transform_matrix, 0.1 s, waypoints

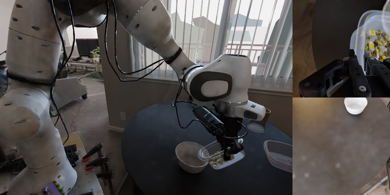R 524 -337 216, 1 -13 -99, 51 85 -11, 12. Camera 75 -506 624, 50 76 -42, 83 -56 -1
matrix: -0.861 0.508 0.008 0.524 0.503 0.855 -0.128 -0.337 -0.072 -0.106 -0.992 0.216; gripper: 0.012

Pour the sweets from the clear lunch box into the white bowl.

matrix: -0.861 0.509 0.007 0.527 0.503 0.854 -0.133 -0.339 -0.073 -0.111 -0.991 0.220; gripper: 0.000
